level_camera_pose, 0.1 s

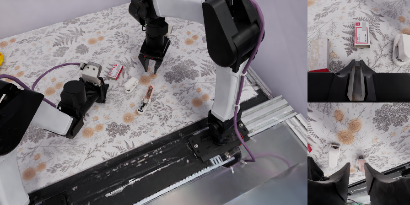R -8 601 463, 0 100 2, 95 1 -32, 31. L -187 671 439, 31 29 90, 95 -1 -32, 11. Camera 690, 0 88 47, 100 0 0
R498650366500600502595501468031 L453668360531529590595499468011

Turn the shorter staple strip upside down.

R498650366500600502595501468032 L454666358530547583594500466005
